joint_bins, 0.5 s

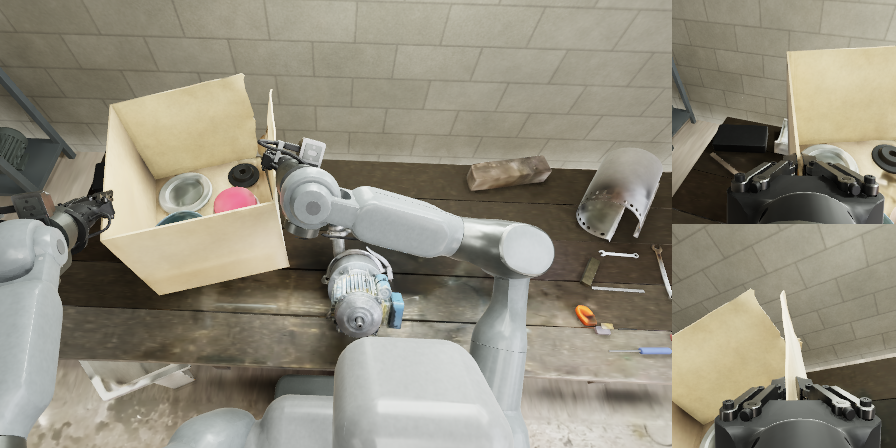R joints 52 81 -49 87 154 0 75, 581 185 508, 76 36 -54, 11 -90 -43, 14. L joints 41 68 0 -105 -145 29 10, 451 507 517, 79 15 -59, 21 -98 4, 7. Camera 12 37 1187, 50 1 -87, 3 -100 1

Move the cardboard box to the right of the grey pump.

133 103 132 138 133 123 137 0 147 142 103 136 107 131 129 0
